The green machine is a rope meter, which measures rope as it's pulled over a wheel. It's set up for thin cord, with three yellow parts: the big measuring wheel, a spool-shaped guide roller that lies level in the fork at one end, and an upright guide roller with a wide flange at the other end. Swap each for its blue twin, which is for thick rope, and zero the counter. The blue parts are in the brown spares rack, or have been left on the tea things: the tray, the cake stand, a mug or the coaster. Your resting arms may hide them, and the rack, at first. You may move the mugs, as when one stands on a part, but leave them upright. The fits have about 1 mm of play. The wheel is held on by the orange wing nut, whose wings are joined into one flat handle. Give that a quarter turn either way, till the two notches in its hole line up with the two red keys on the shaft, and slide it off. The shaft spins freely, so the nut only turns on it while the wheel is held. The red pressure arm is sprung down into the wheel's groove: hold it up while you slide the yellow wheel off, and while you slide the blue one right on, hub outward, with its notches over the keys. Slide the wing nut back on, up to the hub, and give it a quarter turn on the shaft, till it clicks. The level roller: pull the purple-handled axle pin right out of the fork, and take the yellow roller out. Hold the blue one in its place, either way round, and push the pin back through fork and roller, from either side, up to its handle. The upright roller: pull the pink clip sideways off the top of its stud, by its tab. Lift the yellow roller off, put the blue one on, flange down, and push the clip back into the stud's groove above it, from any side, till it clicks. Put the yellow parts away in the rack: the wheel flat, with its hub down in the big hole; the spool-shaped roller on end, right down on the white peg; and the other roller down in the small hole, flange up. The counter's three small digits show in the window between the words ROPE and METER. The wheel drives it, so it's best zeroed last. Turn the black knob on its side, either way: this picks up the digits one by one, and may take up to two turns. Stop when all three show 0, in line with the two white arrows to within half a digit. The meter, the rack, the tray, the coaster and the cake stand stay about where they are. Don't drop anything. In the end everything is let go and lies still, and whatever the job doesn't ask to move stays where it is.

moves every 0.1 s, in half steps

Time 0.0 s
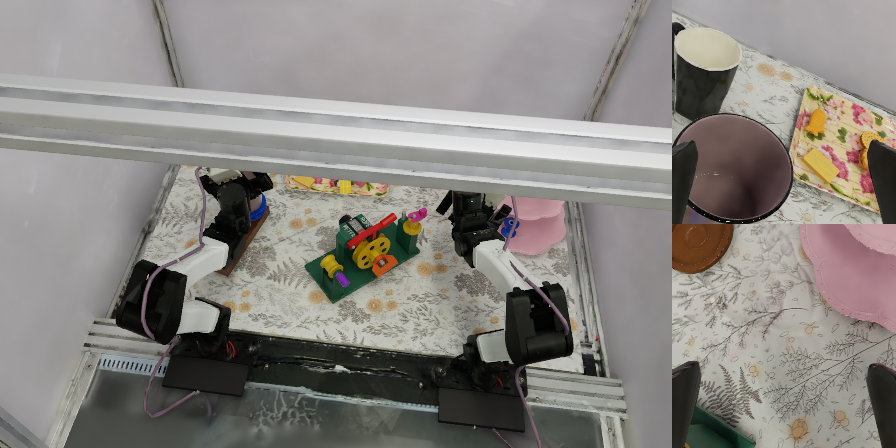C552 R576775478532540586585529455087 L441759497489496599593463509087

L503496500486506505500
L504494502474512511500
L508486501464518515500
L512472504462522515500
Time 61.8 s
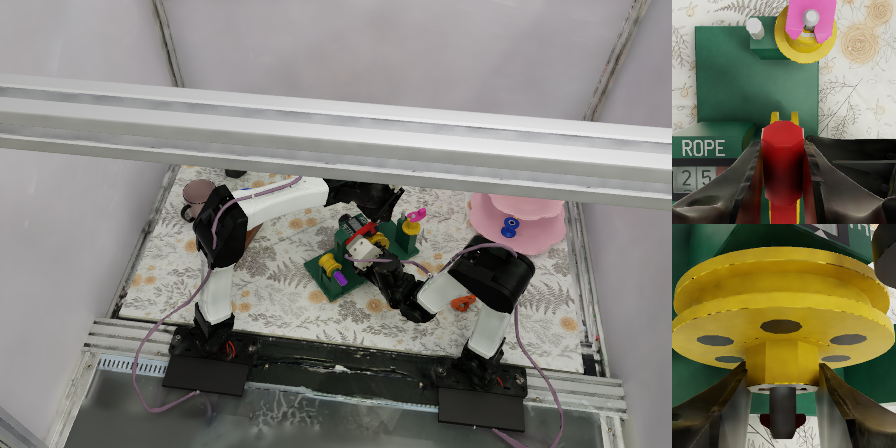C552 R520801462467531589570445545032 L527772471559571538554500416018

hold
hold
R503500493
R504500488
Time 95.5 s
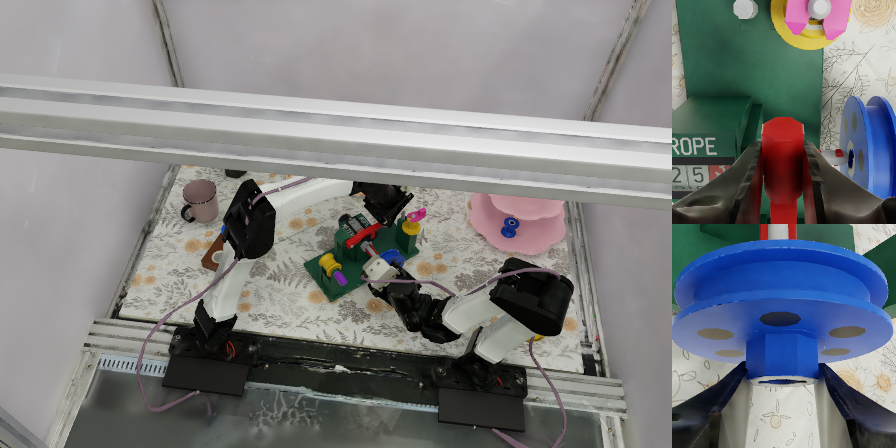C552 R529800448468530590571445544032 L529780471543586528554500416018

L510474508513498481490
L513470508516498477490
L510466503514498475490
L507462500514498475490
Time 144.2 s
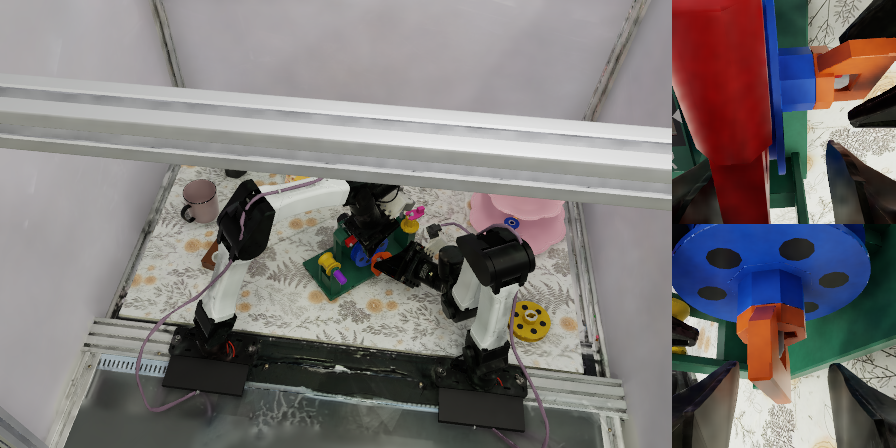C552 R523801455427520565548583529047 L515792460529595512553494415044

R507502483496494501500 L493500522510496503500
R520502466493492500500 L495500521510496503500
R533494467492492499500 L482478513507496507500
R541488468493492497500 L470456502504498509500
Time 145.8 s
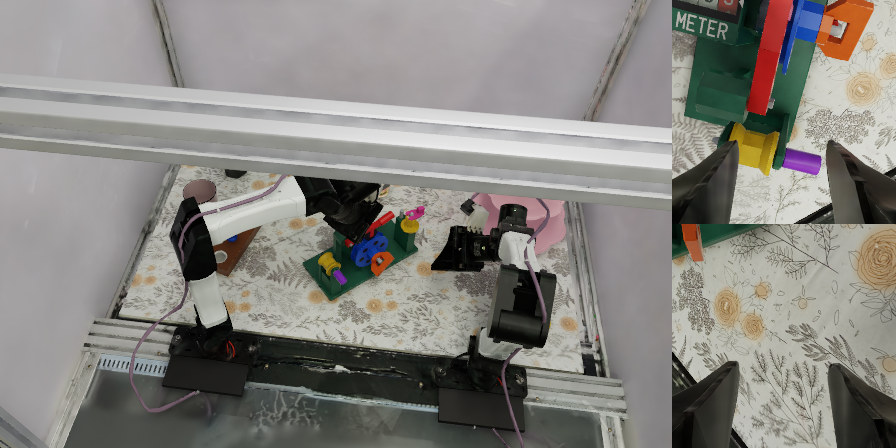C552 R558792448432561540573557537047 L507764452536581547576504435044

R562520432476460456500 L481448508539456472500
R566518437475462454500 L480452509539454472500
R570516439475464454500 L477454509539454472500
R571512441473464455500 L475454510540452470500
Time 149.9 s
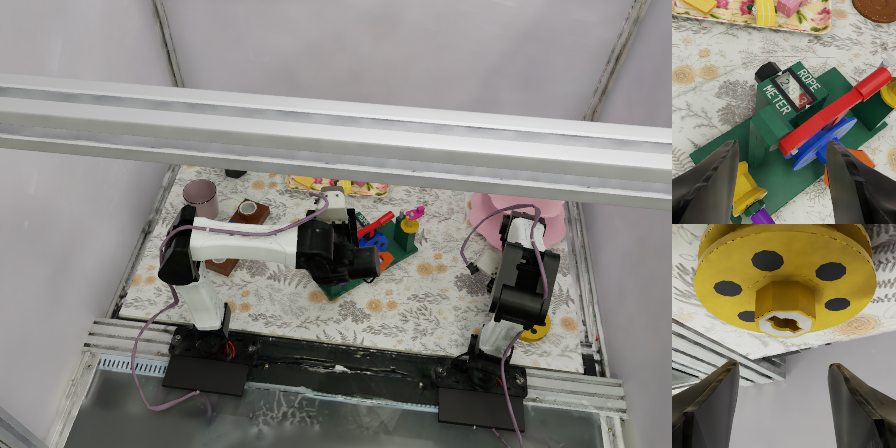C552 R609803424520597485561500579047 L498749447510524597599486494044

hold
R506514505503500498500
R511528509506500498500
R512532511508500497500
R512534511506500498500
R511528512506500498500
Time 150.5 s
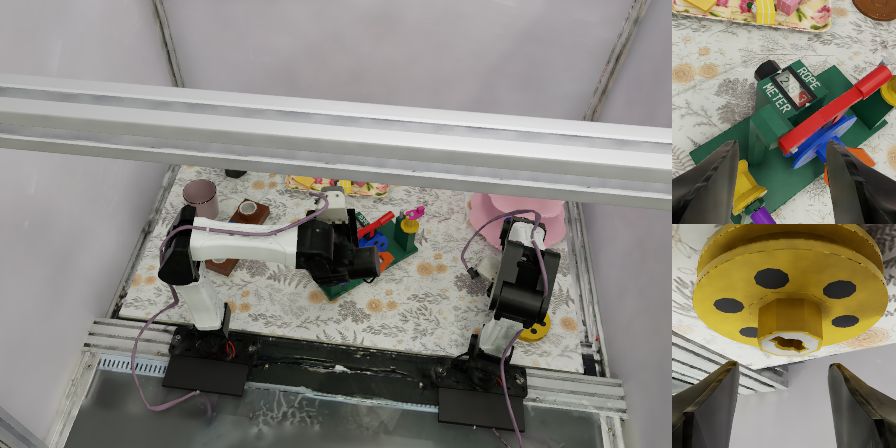C552 R610807423520597484561500579047 L498749446510524596599486494044

R511526509
R507522507
R506520505
R505520504503500498500
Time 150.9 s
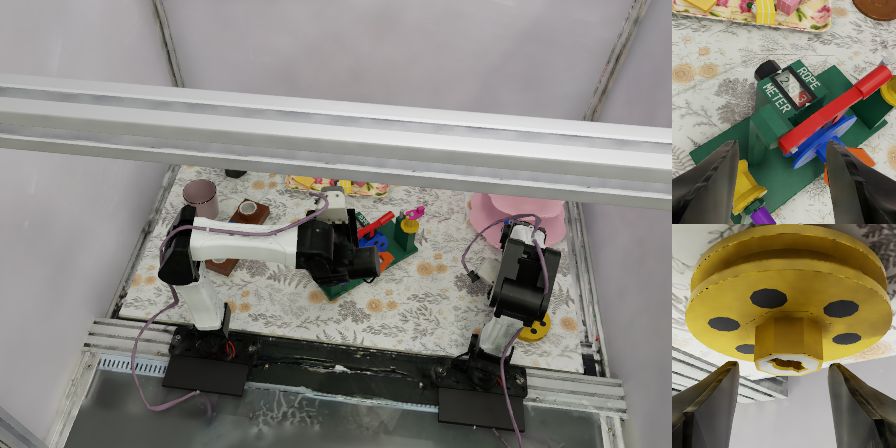C552 R610810422520597484561500579047 L498749446510524596599486494044

R506520501
R506520501500500500500
R505514504
R505510507
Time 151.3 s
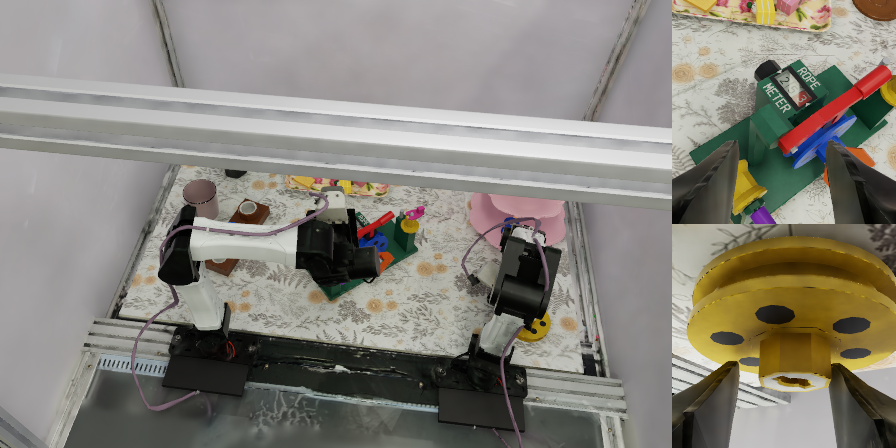C552 R610812421519597483561502579047 L498749446510524596599486494044

R503506508
R503504508
R503504505
R503504505
R503504505
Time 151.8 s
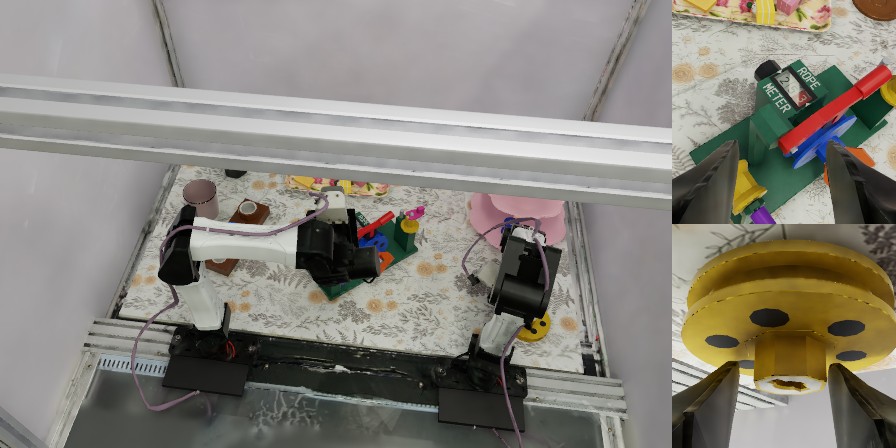C552 R611812422520597484561501579047 L498749446510524596599486494044

R502504503
R500502503502502499460
R500502500500502500460
R499500498500502500464
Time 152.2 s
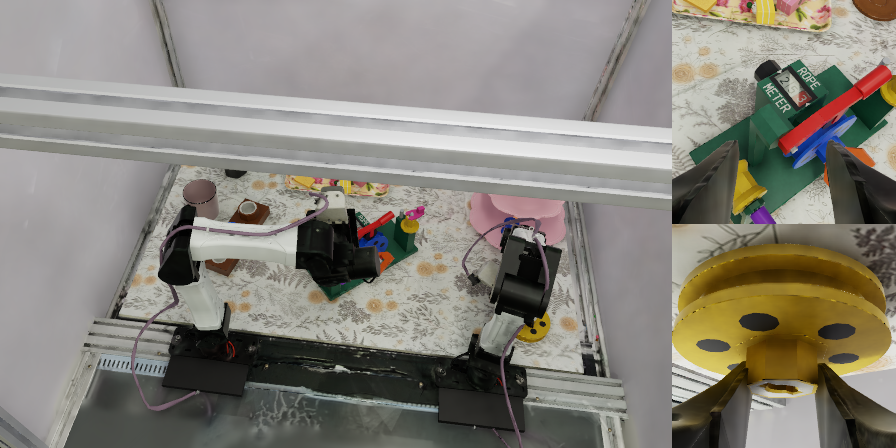C552 R611813422520597485561500579032 L498749446510524596599486494044

R499500498500500500468
R499500498500500500468
R499500498500500500468
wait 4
R497474500
R496448501
R473418514511504505490
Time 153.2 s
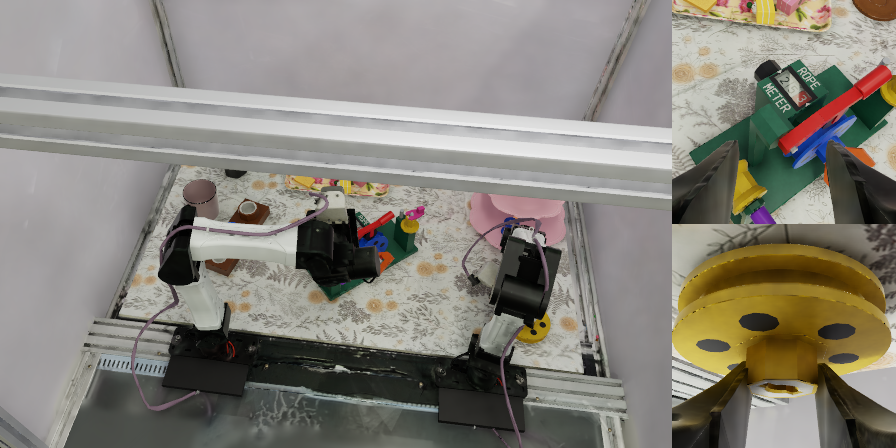C552 R611811421520597484561501579032 L498749446510524596599486494044

R453390531522508507490
R429378545531512513490
R411378543533514519490
R400386536530518525490
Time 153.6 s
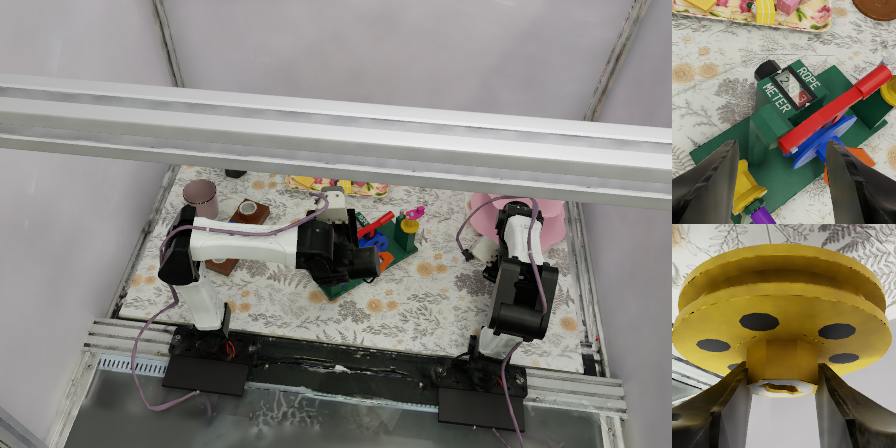C552 R603794429517599499562490578032 L498749446510524596599486494044

R395392532530520528490
R389394534529520531490
R387396538530520533490
R385396542528518536490
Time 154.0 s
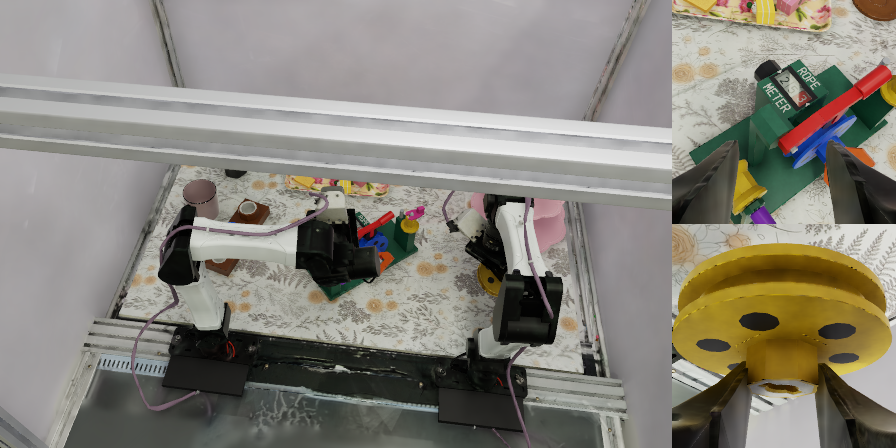C552 R588780435507599512567487573032 L498749446510524596599486494044

R385398544528518539490
R381402547525516543490
R376408550523514547490
R384422547517510549490
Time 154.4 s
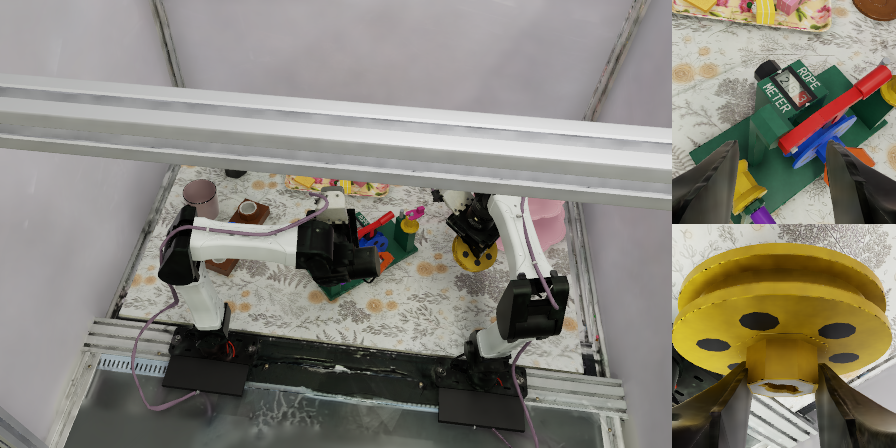C552 R573766442492597524572489569032 L498749446510524596599486494044

R392430544516508550490
R404438541512506548490
R402440542510502549490
R397438545511498554490
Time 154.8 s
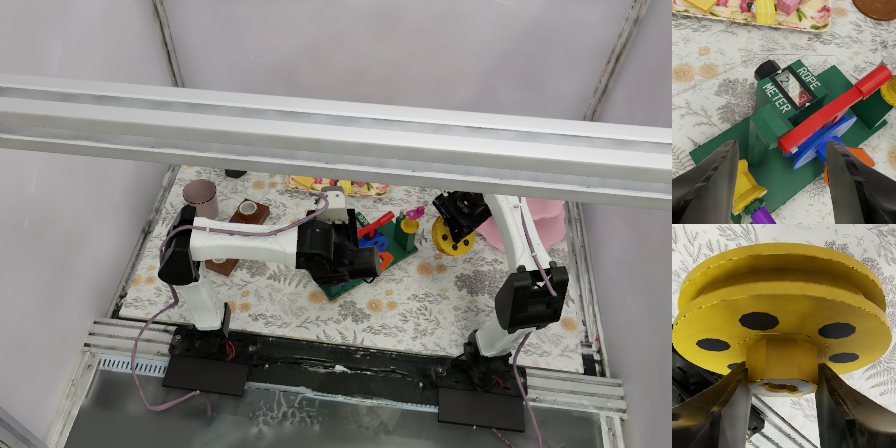C552 R562760448475593527575501566032 L498749446510524596599486494044

R410446539509496547490
R408446543507496551490
R405442550507494556490
R397440555505492563490
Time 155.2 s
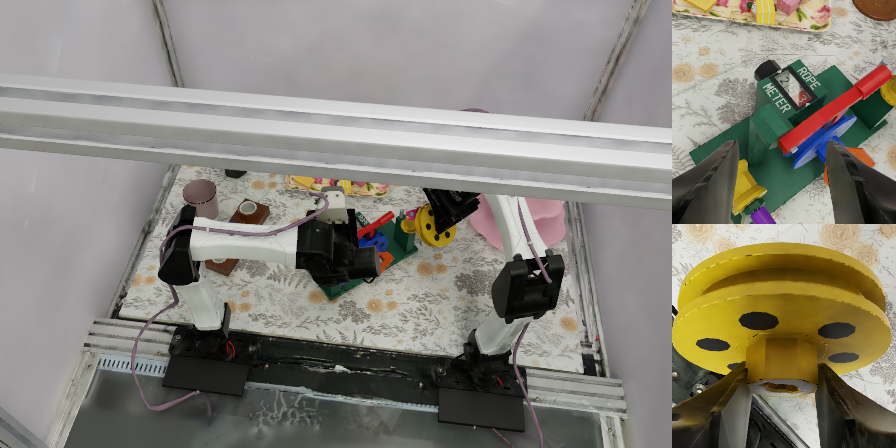C552 R552757452459588524573516566032 L498749446510524596599486494044

R394442555503490567490
R396444551498488567490
R400444549496486567490
R403444546493486566490
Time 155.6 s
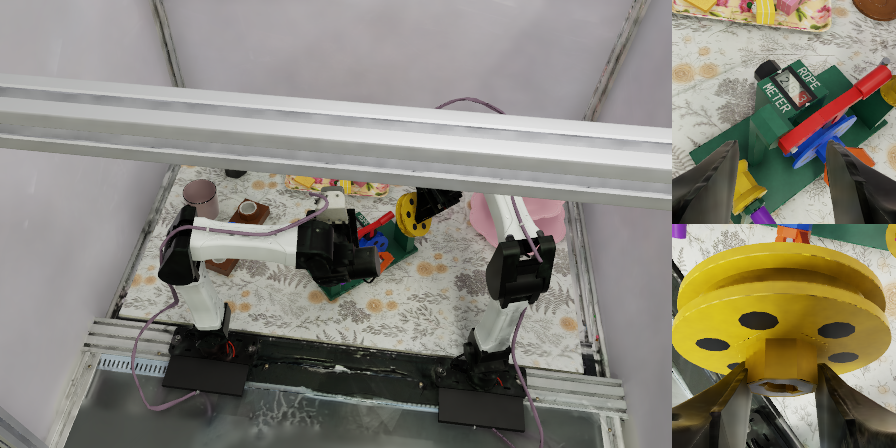C552 R541756457439578516565538566032 L498749446510524596599486494044

R408444543493486566490
R414446538487486565490
R419446535487486565490
R421446534483486563490
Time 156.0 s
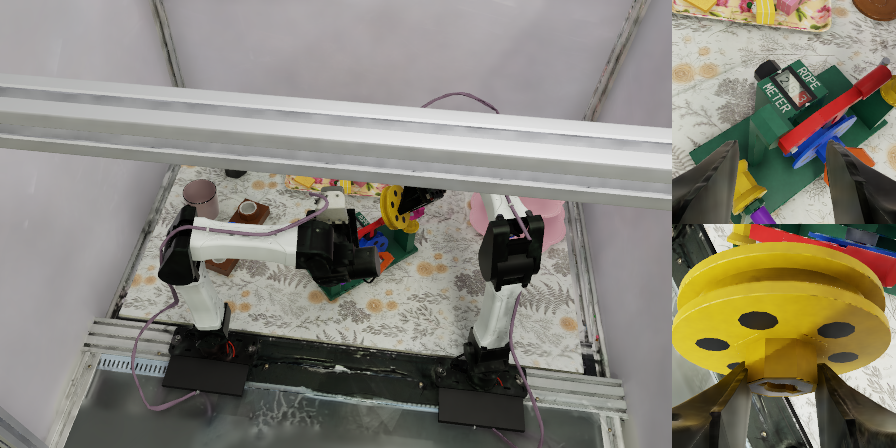C552 R531757462424564504552558562032 L498749446510524596599486494044

R424448527480484563490
R425448526478484562490
R428450519475484562490
R424452510471484560490
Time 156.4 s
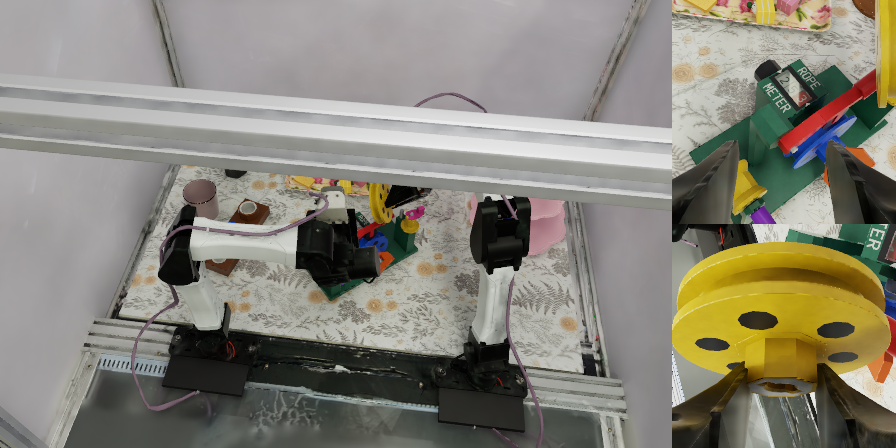C552 R524758468413549493538575554032 L498749446510524596599486494044

R416452503471484557490
R411446499481488550490
R413440498493492542490
R435436502503496535490
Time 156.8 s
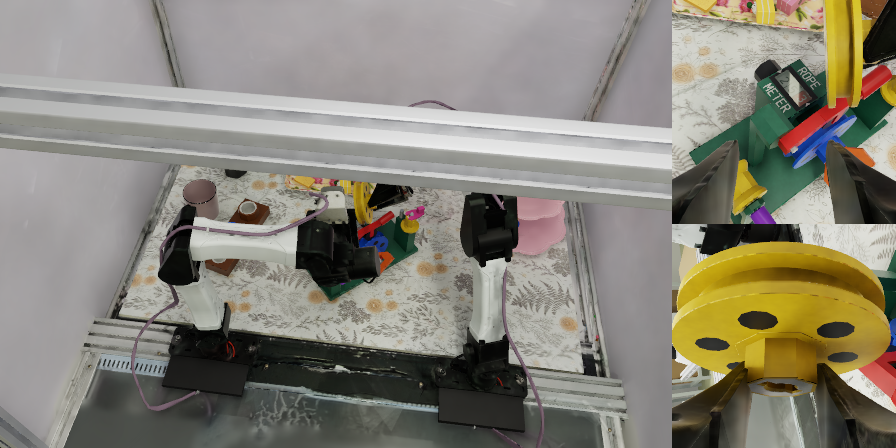C552 R514760469408536485526585545032 L498749446510524596599486494044

R448440492504498529490
R456434487507498527490
R458432478507496524490
R458428476510492525490
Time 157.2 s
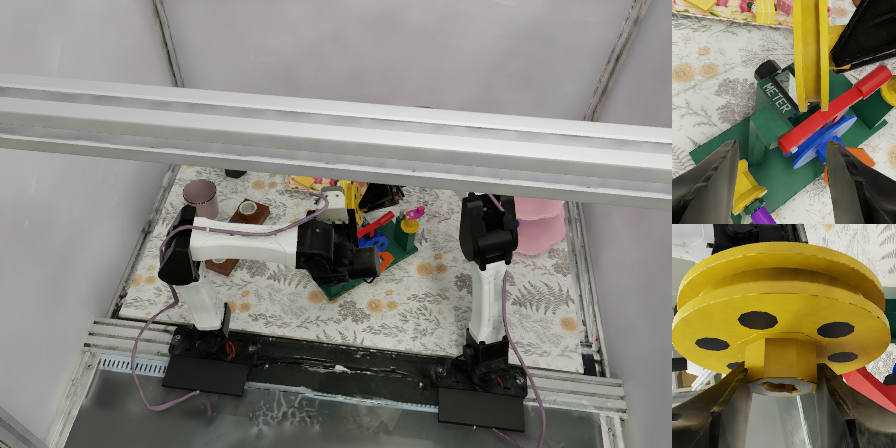C552 R509761468407534486526587543032 L498749446510524596599486494044

R462430478512492524490
R468438479509492523490
R471440479508492521490
R471440479509492520490
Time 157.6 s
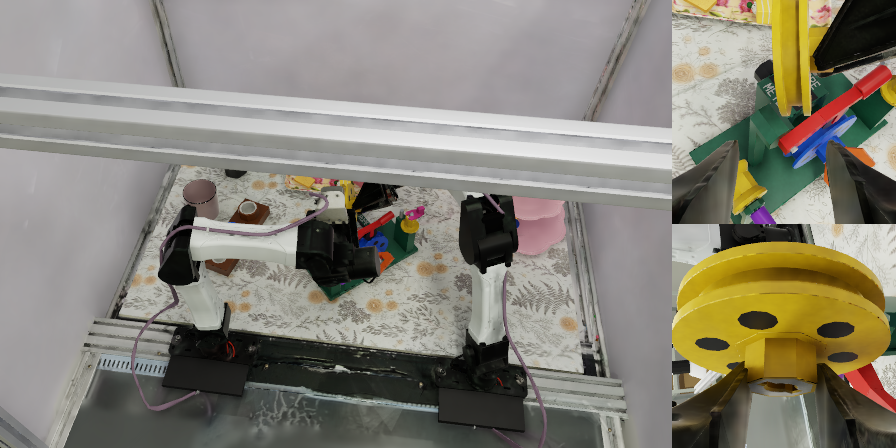C552 R506761467407533486525587542032 L498749446510524596599486494044

R473438480509492520490
R479438481511492519490
R486438483511492519490
R490440485511492519490
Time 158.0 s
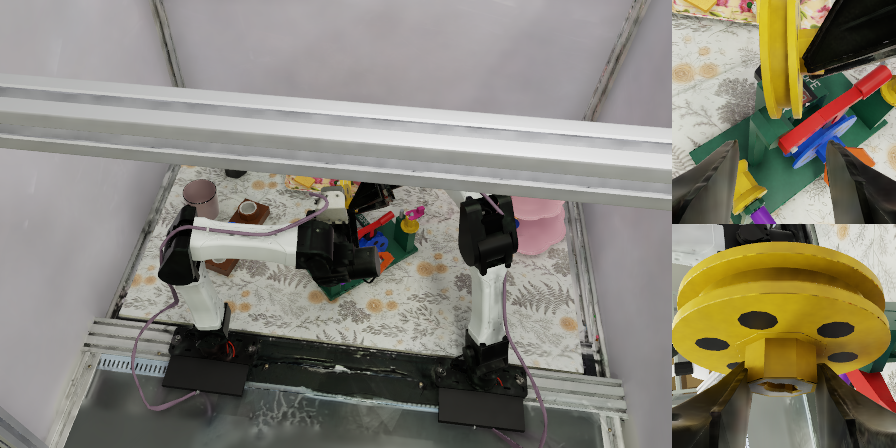C552 R504761466407533485524588542032 L498749446510524596599486494044

R490442485511492519490
R490442485511492519490
R491444484510492518490
R491456484506492515490
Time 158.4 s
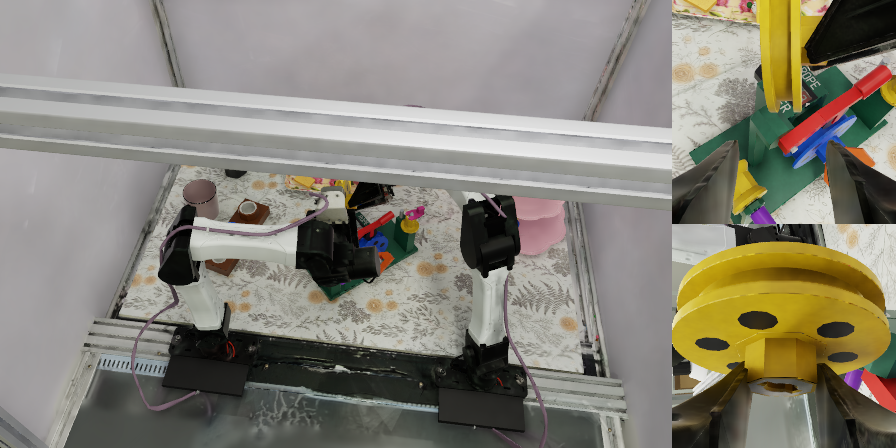C552 R503756465405529486520587546032 L498749446510524596599486494044

R493474490502494510490
R496490498500496507490
hold
R501502504
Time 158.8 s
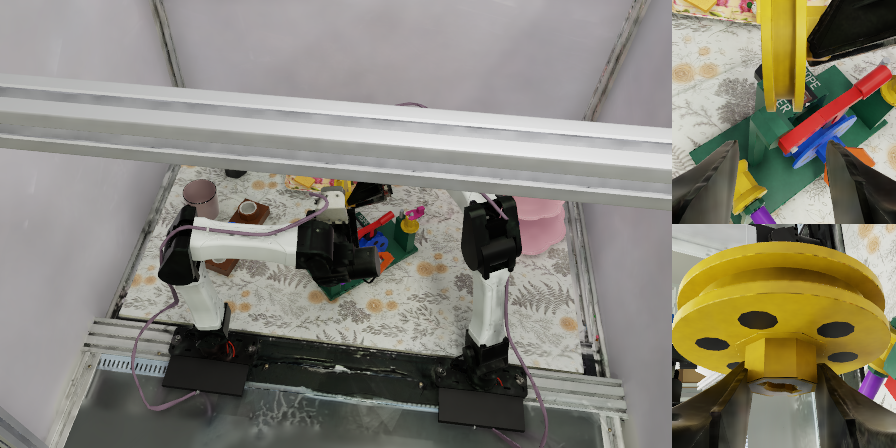C552 R502753464405525483514587547032 L498749446510524596599486494044

R501506504
R501506504
R501506504
R501506504
R501506504
R501506504
R501506504
R501506504
R501506504 L508498514
R500506503 L515498528502502499500
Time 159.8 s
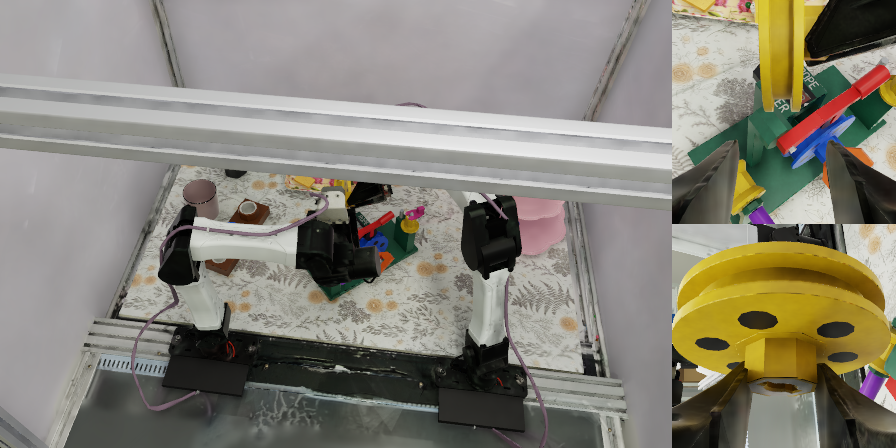C552 R502753464405525483514587547032 L499749447510524596599486493044

R500504503 L515500538
L508498543
L506486530
L506484523498502494500
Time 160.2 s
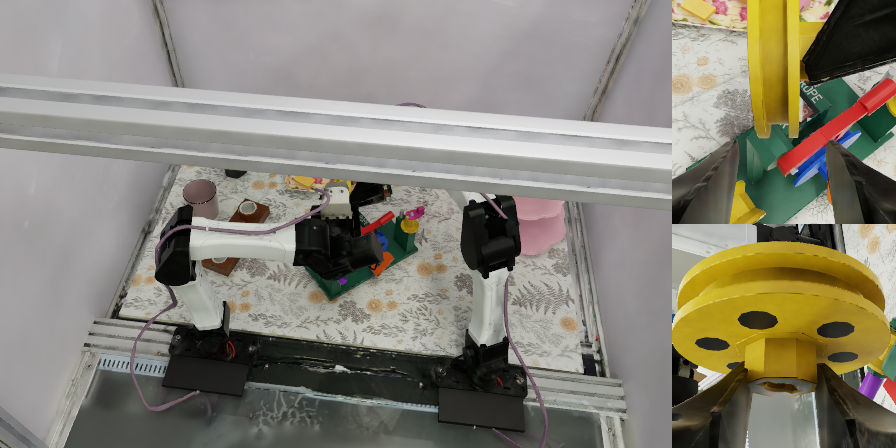C552 R502753464405525483514587547032 L500751452509523597599487494044

L507488520
L502494520
L498498521
L497496520
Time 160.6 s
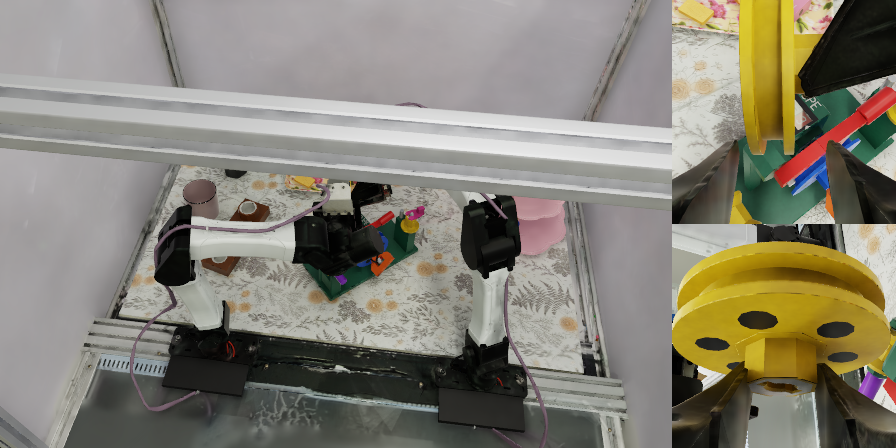C552 R502753464405525483514587547032 L500752455509524597599488494044

L498492514
L496490515499500496500
L495492513
L494494512
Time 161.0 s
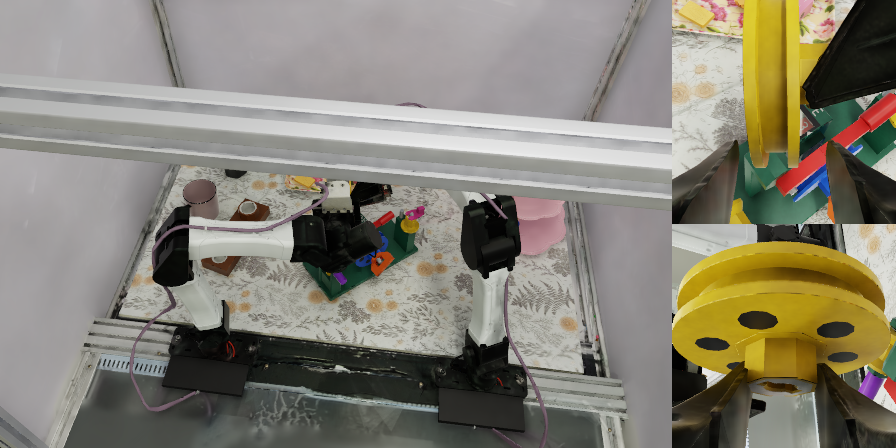C552 R502753464405525483514587547032 L500752457508524597599488494044

L494492509
L496488505
L498488504
L498488504
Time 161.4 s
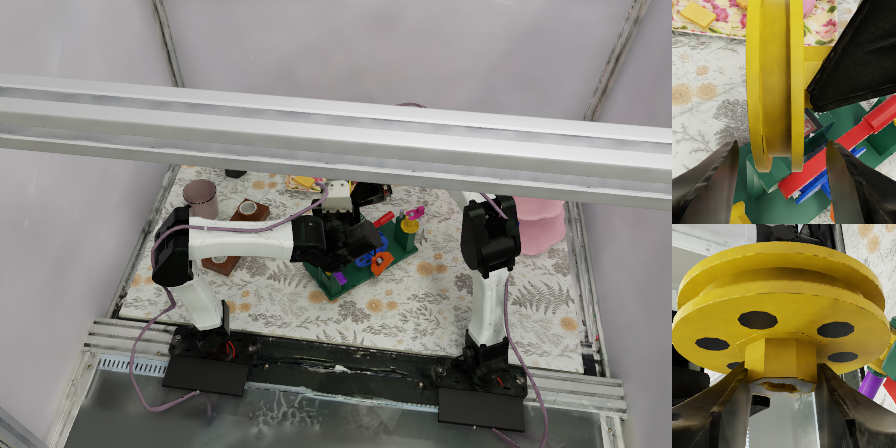C552 R502753464405525483515587547032 L500752457508523597599488494044

L498488504
L497490502
L498494501
L500498500499500498460
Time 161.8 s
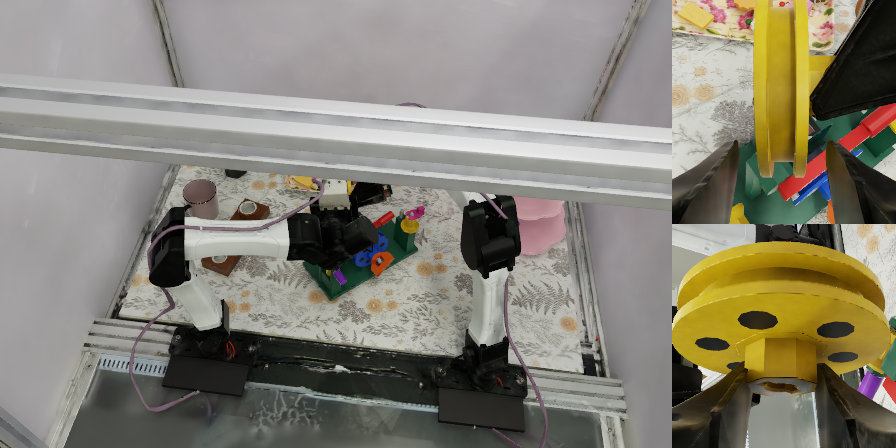C552 R502753464405525483515587547032 L499751457509524597599486494038

L503500500498500501460
L501502502498500501469
L503500500500500500479
L503500500500500500479
L503500500500500500479
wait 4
R500500500500500500514
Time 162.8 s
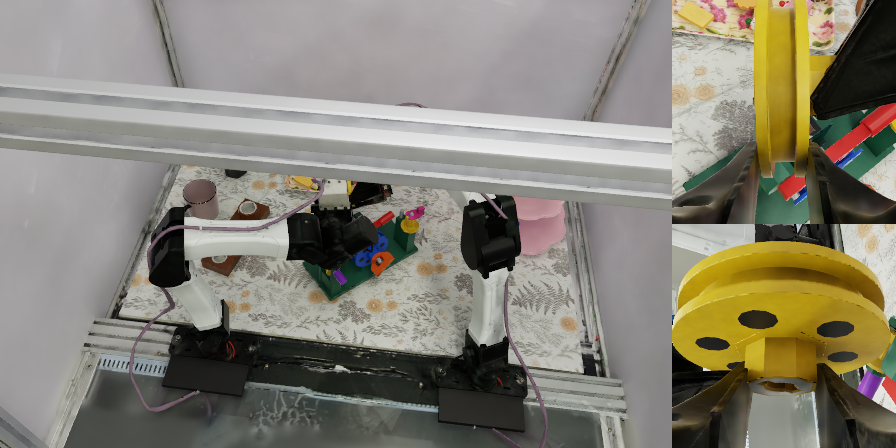C552 R502753464405525483515587547032 L499751457509524597599486494022

R500500500500500500514
R500500500500500500514
hold
L497492500
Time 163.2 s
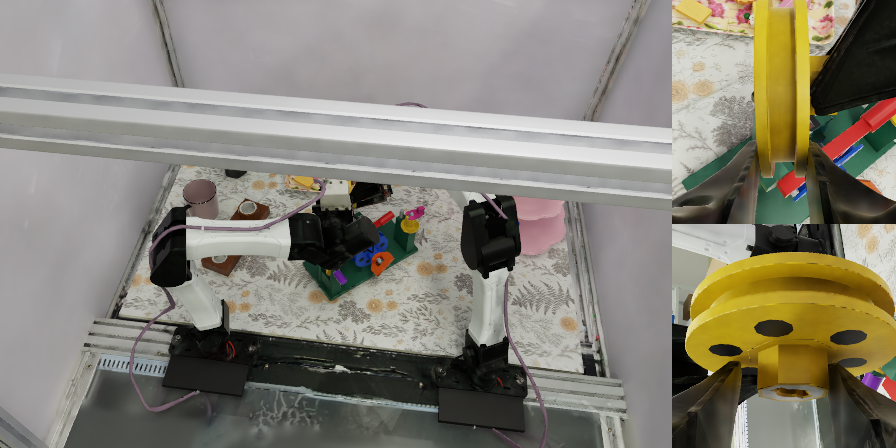C552 R502753464405525484515587547045 L500752457510525596599487493022

L497490500
L497490500
R528498495499498498500 L497492500
R557496491498496497500 L497492500
R572496505508498494500 L496492501
R580500520514502492500 L496494501
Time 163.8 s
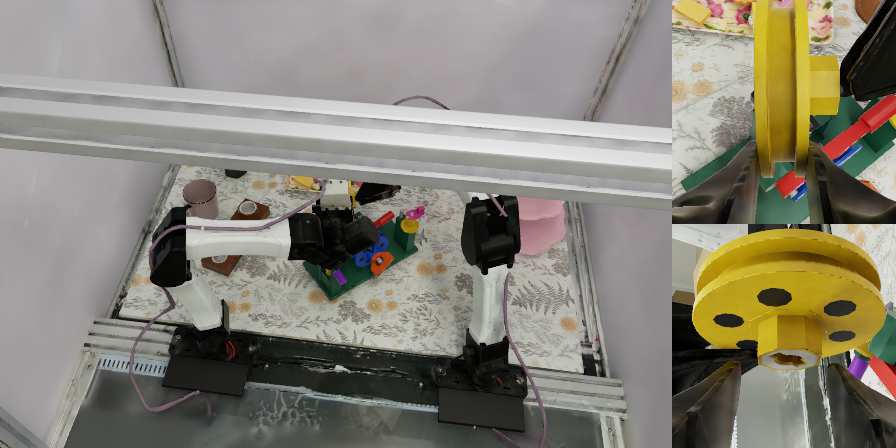C552 R509751467405527485516584552045 L500752457510525596599486493022

R568516516522500487500 L476504514500496514490
R555530508531498481500 L458514527499496530490
R551544506536496475500 L442524536499496544490
R553548509541496471500 L433532540496498554490
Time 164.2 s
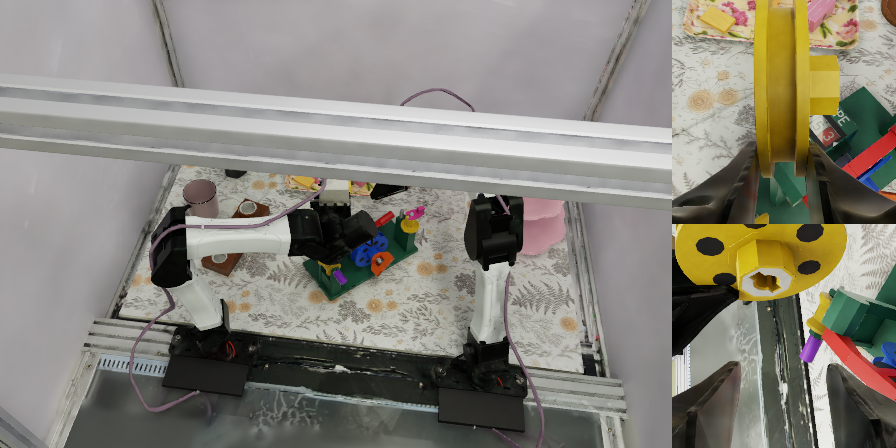C552 R516753470407534490520574564045 L495753461504526597600497496022

R561544511544494469506 L430542537494500558490
R566540510545494466506 L432546536493502559490
R569534508545492466506 L436548535491502557490
R569526505546490465500 L441548534490504556490
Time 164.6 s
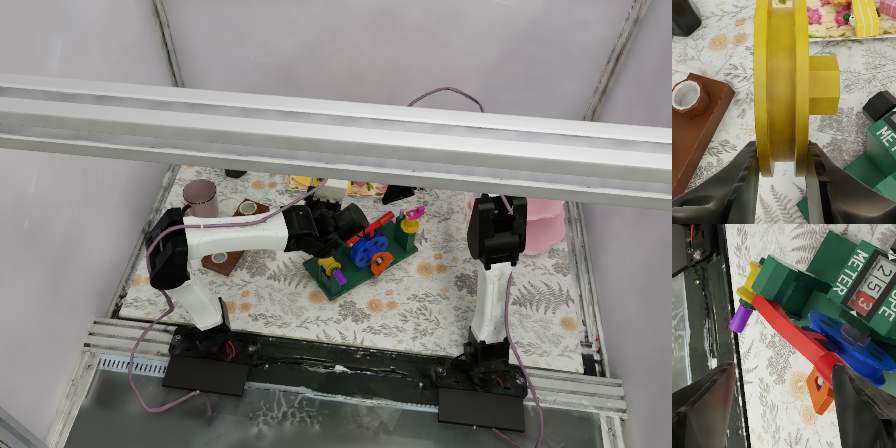C552 R524760474412547496526556578051 L484757468493526596597526500022

R573520503546486465500 L444546535490504556490
R576518500545486463500 L445546536489504554490
R578516499544484462500 L446544535489506554490
R580514500543482460500 L448544537489506554490
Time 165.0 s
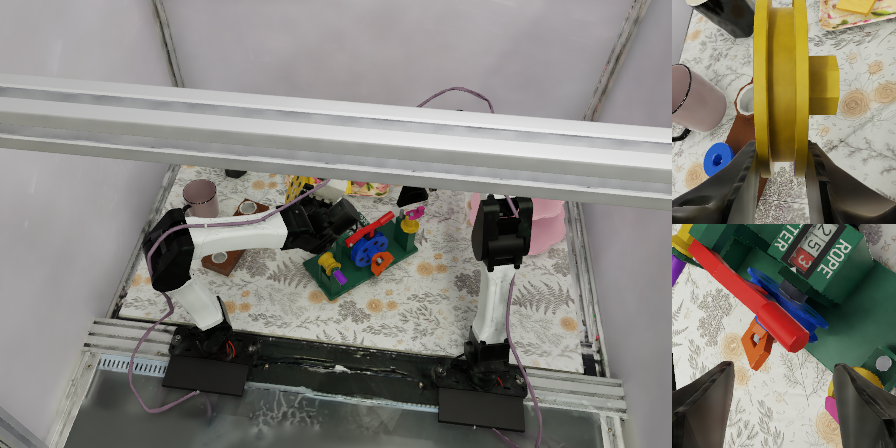C552 R533763476420559502527534590052 L474763474483527595586551501022

R582512499540480460500 L448542537490506551490
R585512496539478458500 L449540538490506551490
R587514495536476457500 L449540538491506550490
R586512493536476457500 L452538539491506550490
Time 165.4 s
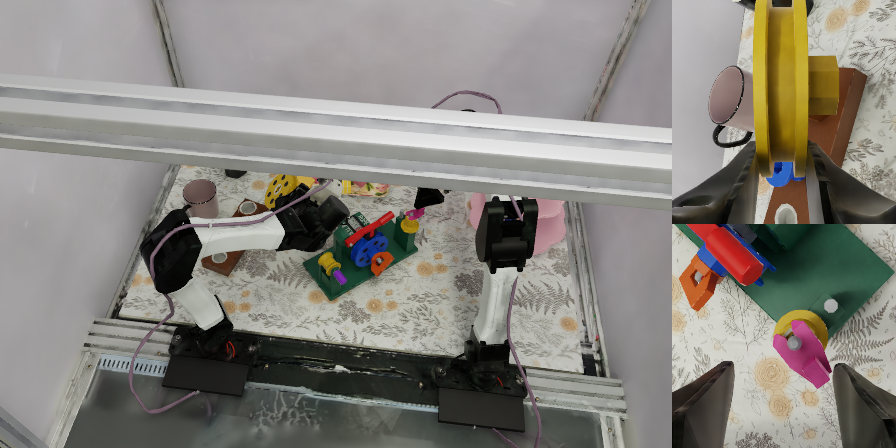C552 R544766478430571507521512597052 L464768479475525593569573499022

R568526489525482466500 L452538539491506550490
R548540485516488474500 L453534541493506549490
R530540484506492484500 L452536543494506551490
R520528491504496488500 L453538545492506552490
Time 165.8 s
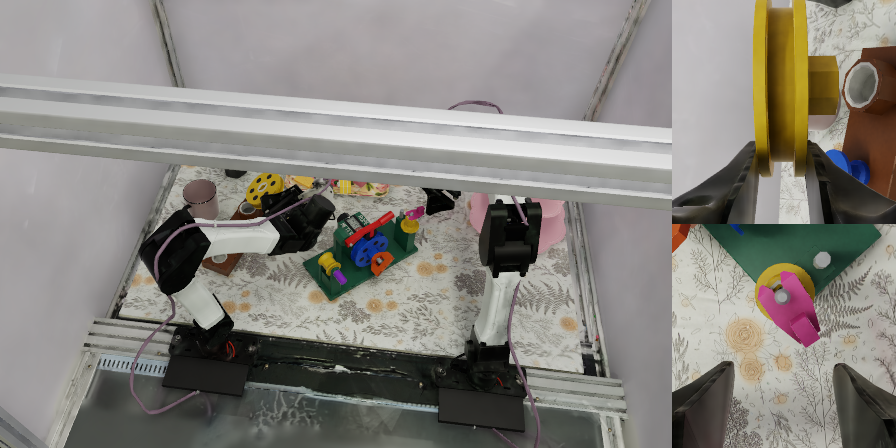C552 R549770477436577508515502599052 L455773484467521592548588498022

R517510496504500492500 L457538547492508552490
R515506494503502493500 L458536549494508551490
R513506491500502493500 L458534549494510551490
R514506488498502494500 L462530546496510547490
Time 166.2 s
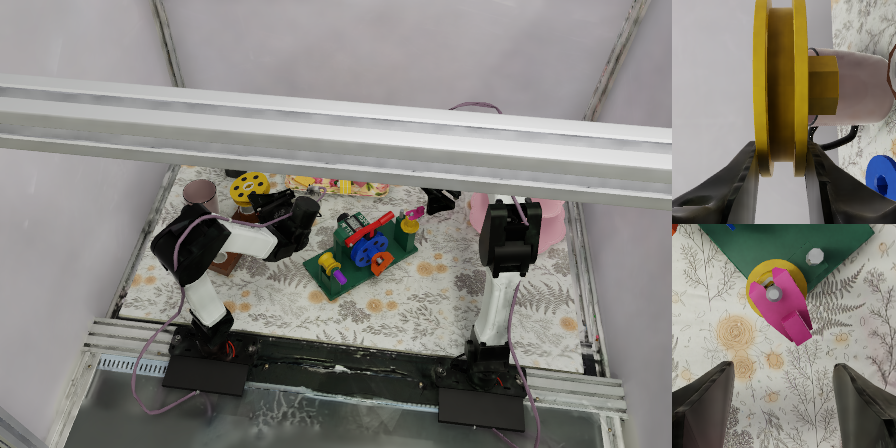C552 R550771478437577509514500599052 L446778490460516590525597494022

R512502489498502494500 L479518537499512533490
R509500491 L490516531503514522490
R505498494 L498518526506516515490
R501500494 L497526524506514513490
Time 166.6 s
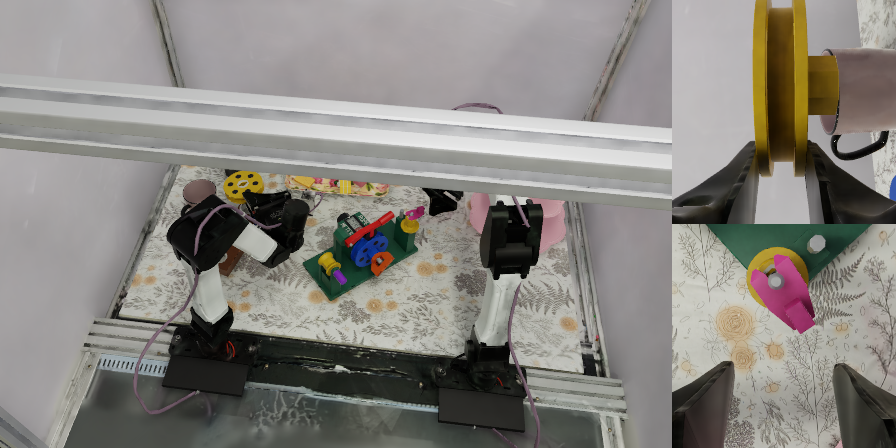C552 R551771477439579510515499599052 L441783494458511590507599492022

R499504496 L497532517504512509490
R499504496 L504524512504512502490
R499502496 L507518507505514497490
L508518504502512496490
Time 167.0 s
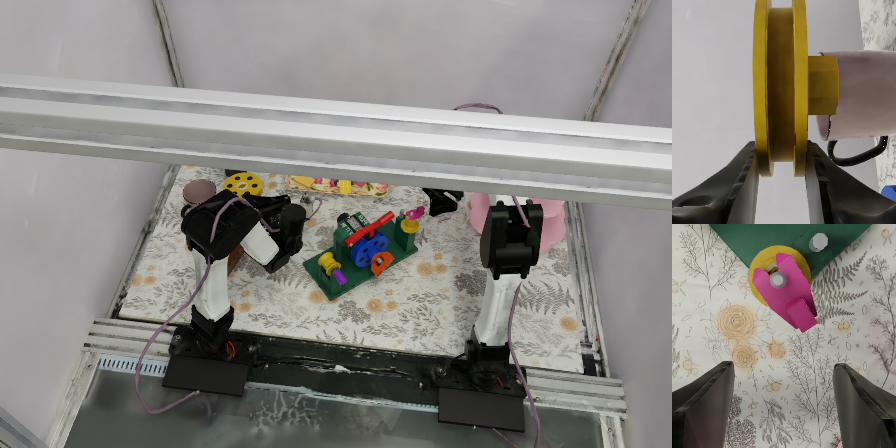C552 R551771477439579509515499599052 L440786496457508590503600493022

L504524502500512497490
L504530502497512500490
L504530502497512500490
L504524502499512498490
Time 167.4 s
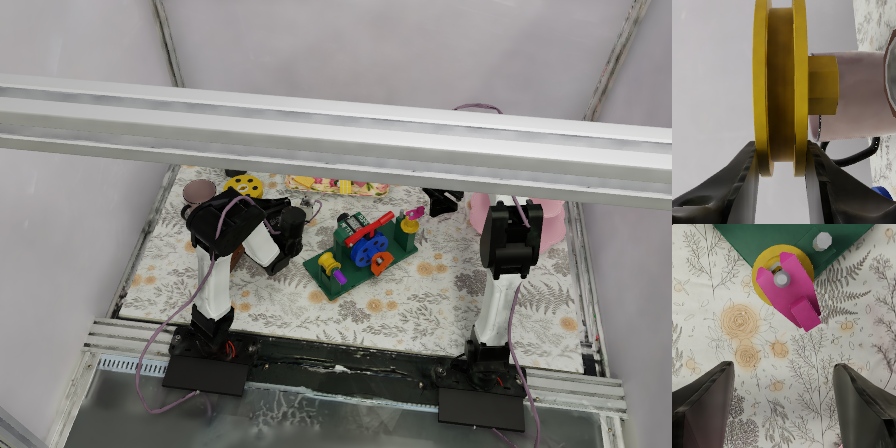C552 R551771476439579509515500599052 L440788496458508590503600492022

L504516502499512498490
L504512502499510498490
L504512502499510498490
L504512502499510498490
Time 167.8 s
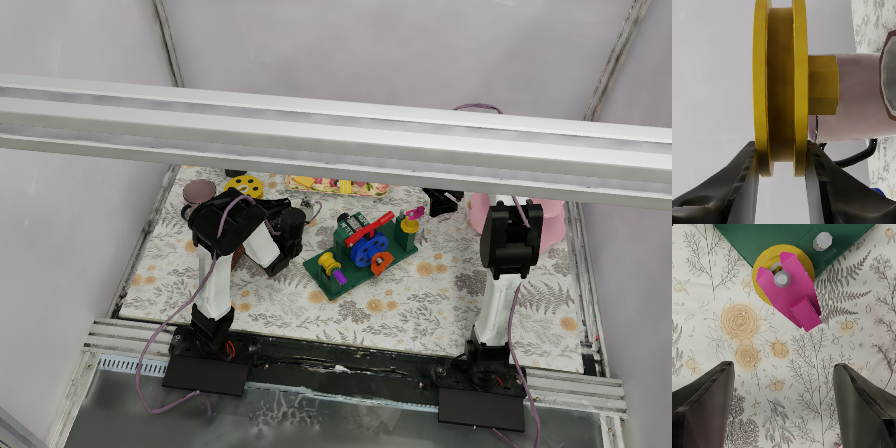C552 R551771476439579509515500599052 L440789496459508591503600493022

L504512502499510498490
L504508502499508498490
L504502502
hold
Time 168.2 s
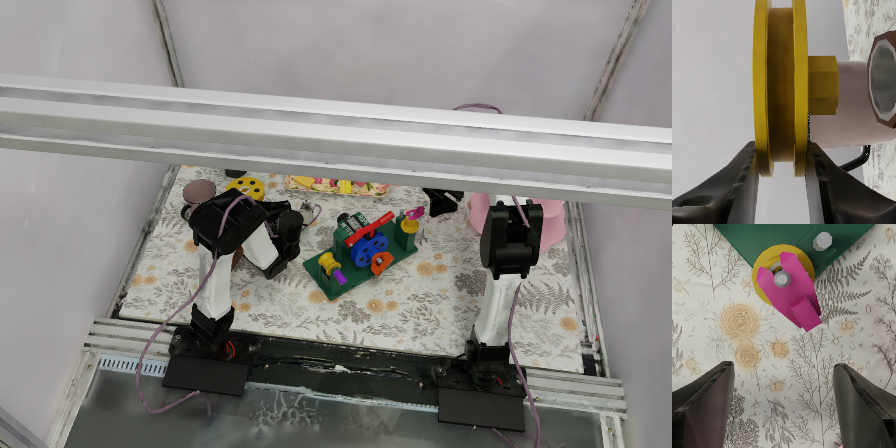C552 R551771476439579509515500599052 L441790496462509592504600492022

hold
hold
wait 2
R490512507503502500507 L500508497502498499490
R482524513506502501507 L502516496504498495490
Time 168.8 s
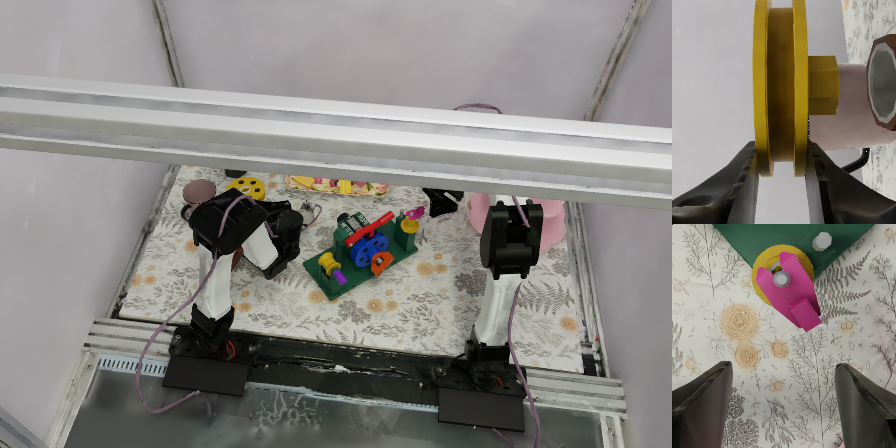C552 R551772476439579509515500599056 L441790496463509592504600492022

R474536511506502501506 L502524496
R471536508 L499530496
R471522508506502501500 L499528496502496496490
R476510507507500500500 L498522497
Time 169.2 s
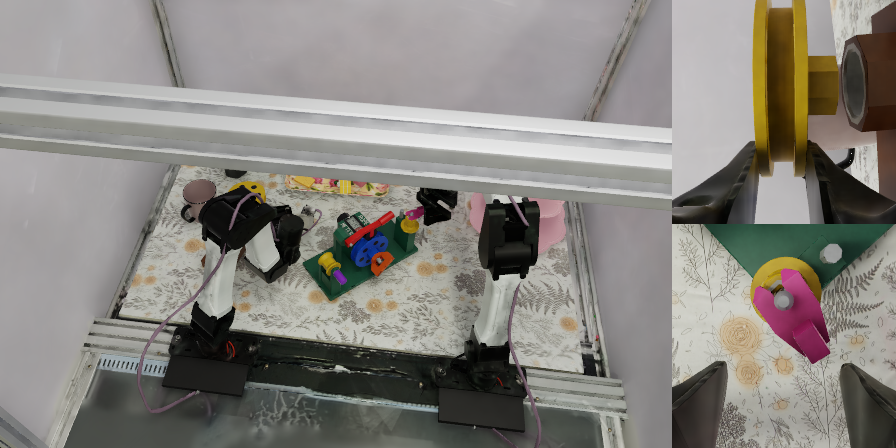C552 R548778476439579508515502599059 L441795496463510592503600491022

R483502507507502500500 L498518497503496498490
R486504500 L494516499505496497490
R489502498 L494516499503496498490
R490498500 L494514499
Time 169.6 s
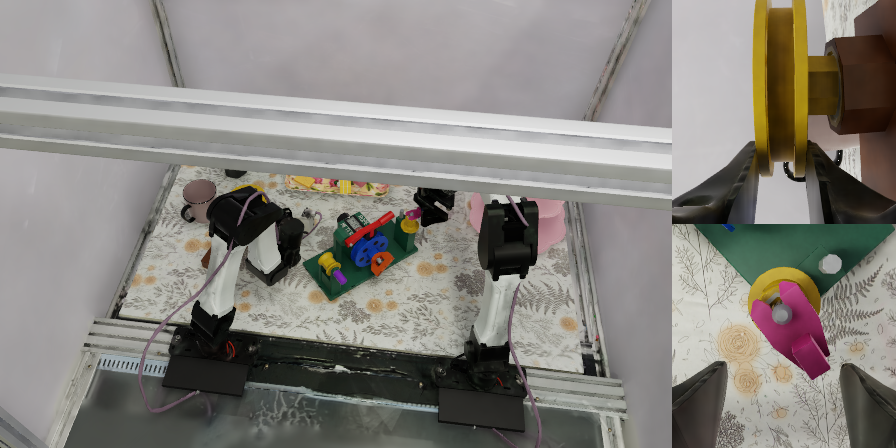C552 R547780477439579508516502599059 L441797496463509592504600492022

R492494503504500499489 L494512499
R493494500503500498489 L497514500
R493494500503500498483 L499518498
R493494500503500498490 L502520496
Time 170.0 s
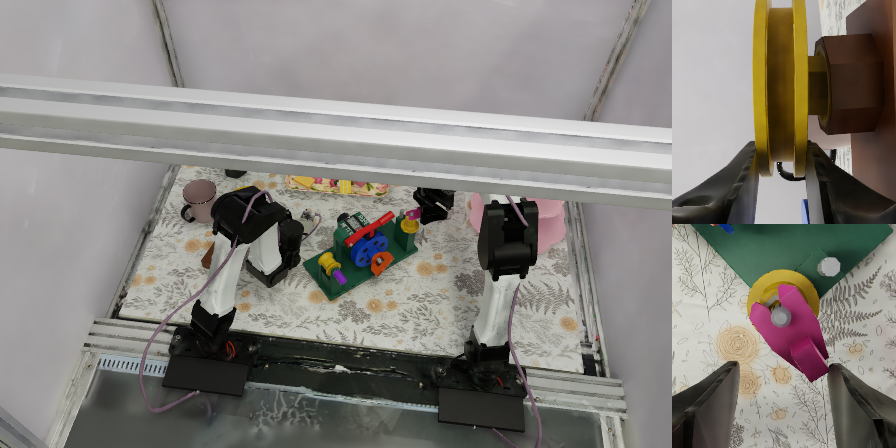C552 R547780477439579509516501599044 L441799496462509592504600492022

R496494501503500498493 L503516498
R498494501503500498491 L503510498
R501496502503500498492
R501498502502500499494
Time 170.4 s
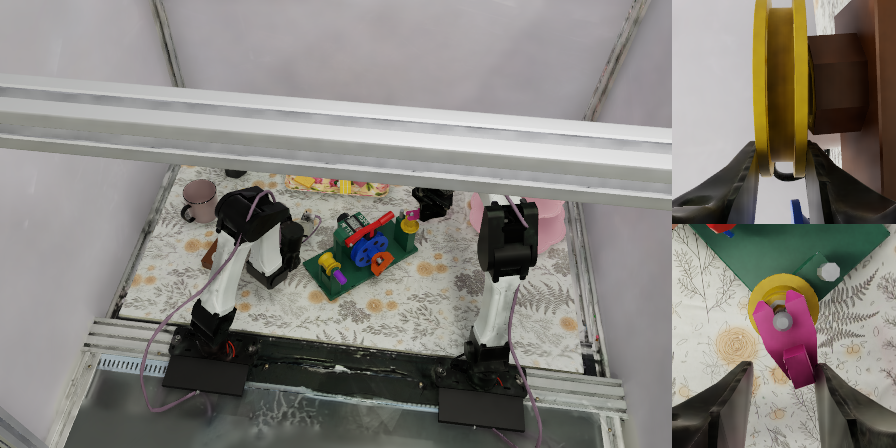C552 R546779477440579510516500599033 L441801496462509592503600491022

hold
hold
hold
R500502500500500500491
